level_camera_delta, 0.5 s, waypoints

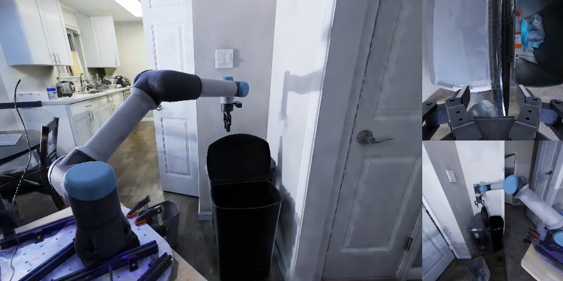R 91 339 1214, 0 100 1, 10 1 -99, 60. Camera 1262, -1 33 95, 100 2 0

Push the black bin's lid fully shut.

R504551482499500501499
